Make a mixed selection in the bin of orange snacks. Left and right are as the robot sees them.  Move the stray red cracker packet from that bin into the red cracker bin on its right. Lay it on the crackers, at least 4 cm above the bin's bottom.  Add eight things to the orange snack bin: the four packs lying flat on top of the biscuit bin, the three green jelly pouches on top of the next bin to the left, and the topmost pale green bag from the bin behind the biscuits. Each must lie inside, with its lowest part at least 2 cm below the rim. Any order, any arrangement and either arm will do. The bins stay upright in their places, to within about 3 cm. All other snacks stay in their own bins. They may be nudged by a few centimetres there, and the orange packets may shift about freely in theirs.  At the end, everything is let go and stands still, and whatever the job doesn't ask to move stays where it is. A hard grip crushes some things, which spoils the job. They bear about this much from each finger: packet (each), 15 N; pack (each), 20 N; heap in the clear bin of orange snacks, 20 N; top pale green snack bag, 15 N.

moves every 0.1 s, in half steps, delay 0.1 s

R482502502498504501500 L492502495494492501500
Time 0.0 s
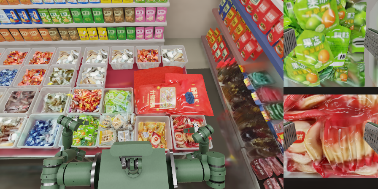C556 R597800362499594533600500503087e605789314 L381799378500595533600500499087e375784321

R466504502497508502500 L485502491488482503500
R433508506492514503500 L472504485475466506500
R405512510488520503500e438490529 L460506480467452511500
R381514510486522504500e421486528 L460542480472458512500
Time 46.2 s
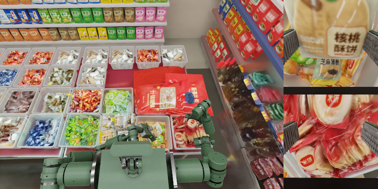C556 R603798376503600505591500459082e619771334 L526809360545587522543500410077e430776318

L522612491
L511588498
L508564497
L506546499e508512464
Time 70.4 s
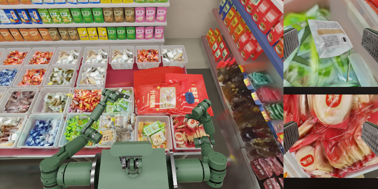C556 R603798376503600505591500459082e619771334 L463813456533582546586494449082e409756346

L496502498497492492500
L494502494493484485500
L490508487486470473495
L485508483480458461495
L482512478474452455495
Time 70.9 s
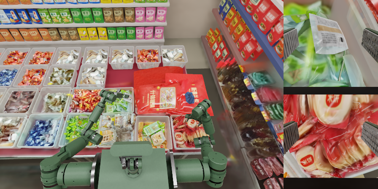C556 R603798376503600505591500459082e619771334 L461814455538580547591476466081e408760343

L482514478469448451495
L483512480469452454495
L484510482472458459495
L490506487479470471495
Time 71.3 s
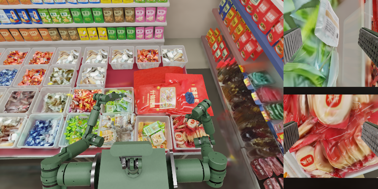C556 R603798376503600505591500459082e619771334 L457816450548575545581442509074e410767338

L494506490487482482495
L497502495495492492495
L499500498499498498495
L500500500500500500495
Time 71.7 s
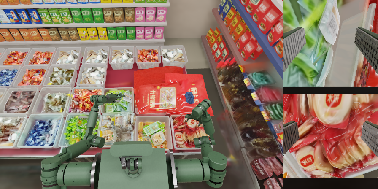C556 R603798376503600505591500459082e619771334 L456817449552573545572434523067e411769335

L500500500500500500495
hold
hold
hold
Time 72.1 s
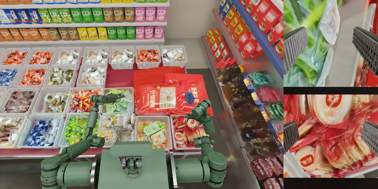C556 R603798376503600505591500459082e619771334 L456817449552573545572434523062e411769336

L506514506500500500495
L510528513498500501495
L515532517498502501495
L517530520500502500495
L520520521500500500495
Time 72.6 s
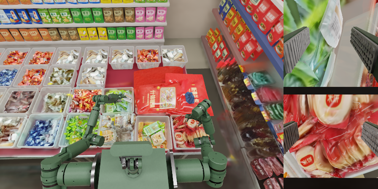C556 R603798376503600505591500459082e619771334 L459823452552573545572435523057e410766338

L524514520500500500495
L526510519500500500495
L524508516498500501495
L522504512500500500495
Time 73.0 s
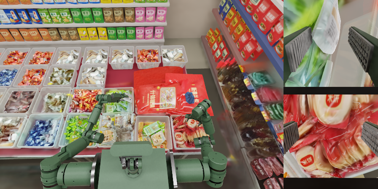C556 R603798376503600505591500459082e619771334 L464826456552573545572435523050e410761342

L519502512500500500495
L520504509
L519502507
L510500505500500500495
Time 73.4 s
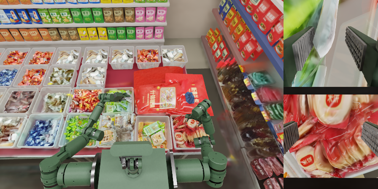C556 R603798376503600505591500459082e619771334 L468827458552573544572435523043e411756345

L503498501500500500495
L500498500500500500495
L500500500500500500495
L500498500500500500495
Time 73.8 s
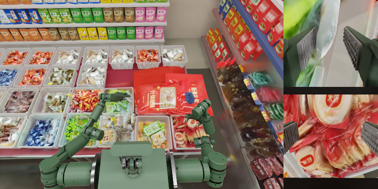C556 R603798376503600505591500459082e619771334 L469827458552573544572435523037e411755345

L500500500500500500495
L500500500500500500495
L500498500500500500495
L500498500500500500495
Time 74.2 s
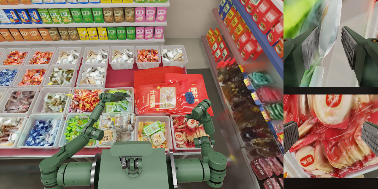C556 R603798376503600505591500459082e619771334 L469827458552573544573435523030e411755345

L500500500500500500495
L500500500500500500495
L500498500500500500495
L500498500500500500495
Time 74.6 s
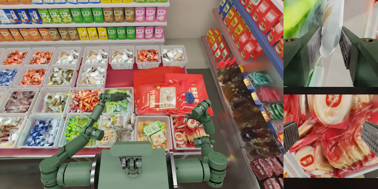C556 R603798376503600505591500459082e619771334 L469826458552573544573435523024e411755345

L500500500500500500495
L500500500500500500495
L500500500500500500495
L500500500500500500495
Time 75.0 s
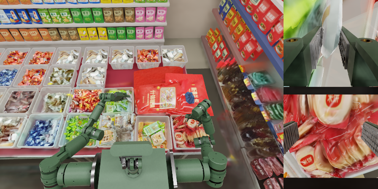C556 R603798376503600505591500459082e619771334 L469826458551573544573435523021e411755345

L498488497500500500495
L494478494500500500508
L492456491500502500508
L491436489500506500500
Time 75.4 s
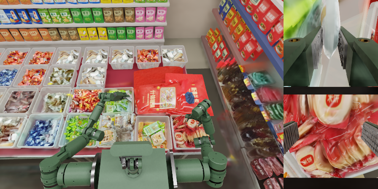C556 R603798376503600505591500459082e619771334 L468822457552574544573435523019e411756344

L488408481499508503500
L485384476501510506500
L497388450503522508500
L508404422500534512500
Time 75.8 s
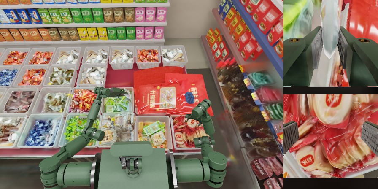C556 R603798376503600505591500459082e619771334 L466802451553575539577438517019e412756345

L522438399500544512500
L534466384502550511500
L540482379501548509500e501520490
L543484376501546506500e501522487
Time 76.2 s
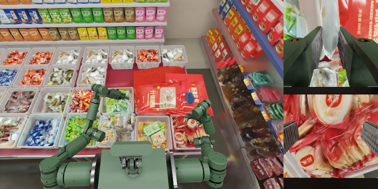C556 R603798376503600505591500459082e619771334 L471790428556580521583445489019e414756344

L544494378502540503500
L551500381501534502500
L558508381500526500500
L559512383502520499500
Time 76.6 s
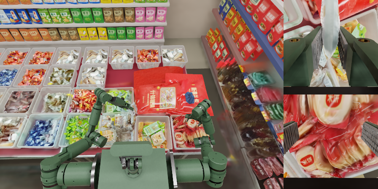C556 R603798376503600505591500459082e619771334 L482789402558581505578447466019e417762339

L560514380501518497500e511552453
L561516382501518497500e500548458
L556518382500518500500
L560516380499516498500
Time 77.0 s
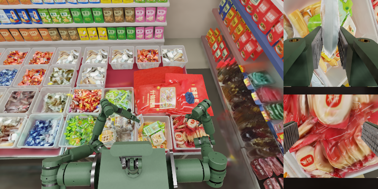C556 R603798376503600505591500459082e619771334 L495792376559581498571446455019e421772329

L558532393501514497500e496540455
L557548406501514497500e478542462
L539580445500508500500
L528602480
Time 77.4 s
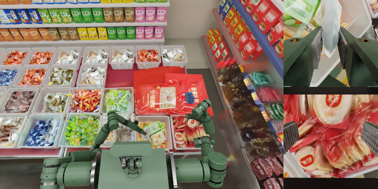C556 R603798376503600505591500459082e619771334 L507800356560580492566445448019e421780319

L516586492
L510564496e476516489
L506548499e481510496
L502538499
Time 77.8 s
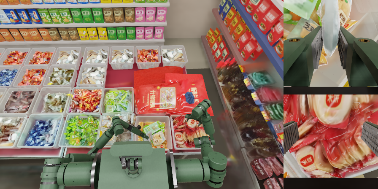C556 R603798376503600505591500459082e619771334 L511816354560580492565445448019e416785314

L502520499500502500524
L500506500500502500524
L498500501500500500519
L500500500500500500505
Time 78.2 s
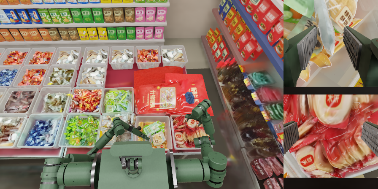C556 R603798376503600505591500459082e619771334 L511820354560580491565445447039e415786313

hold
hold
hold
hold
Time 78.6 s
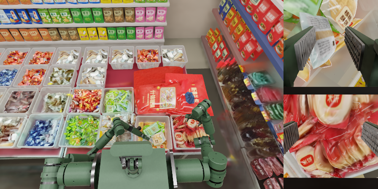C556 R603798376503600505591500459082e619771334 L511820354560580491565445448041e415786313

L491486501
L482472502
L473450505
L468434506
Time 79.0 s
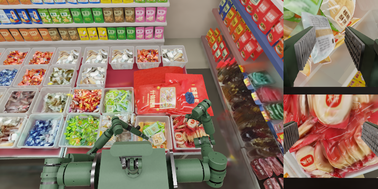C556 R603798376503600505591500459082e619771334 L508816354560580491565445447041e415786315

L451424505506502501533
L433422502508506502533
L407454502515516502525
L388486502524524504508
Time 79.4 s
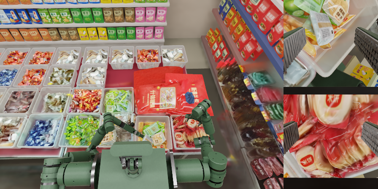C556 R603798376503600505591500459082e619771334 L495801354558581492563449442070e412783320

L384498499534538509500
L386500498541550512500
L404500501543554513500
L423500501545556515500
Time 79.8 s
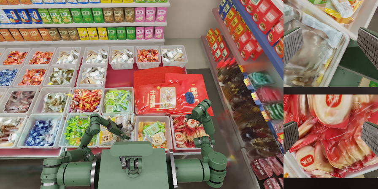C556 R603798376503600505591500459082e619771334 L471800354551586497542472414073e396784324

L429500499541556517500
L428500502539558518500
L428500502539560521500
L429500499537560522500
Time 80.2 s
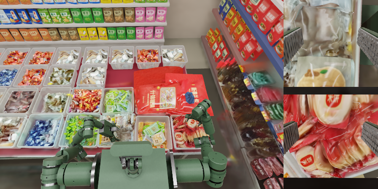C556 R603798376503600505591500459082e619771334 L456800354540591505500505400073e382780329

L436500500531554519500
L443500500525548517500
L461500501517534513500e482494502
L472500501511520510500e499502498
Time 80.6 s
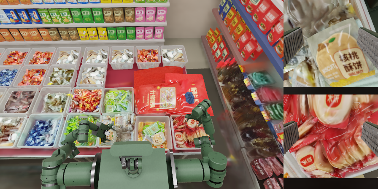C556 R603798376503600505591500459082e619771334 L443800354530595511461523411073e371775332

L490500499505510504500
hold
hold
hold
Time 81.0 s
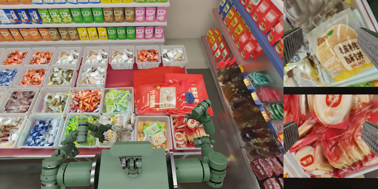C556 R603798376503600505591500459082e619771334 L441800354529595513454525415073e372775333

L503510493500506507500
L504518488499514517500
L510526482497522525500
L515534479497528533500e577496518
L513538483497524525500e570514499
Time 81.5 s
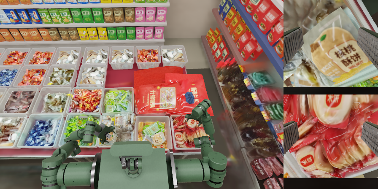C556 R603798376503600505591500459082e619771334 L442805351515599508441516421073e377773336

L512540485497516514500
L504540495498506508500
L501538502e509530469
L503522520498492501500e521530470
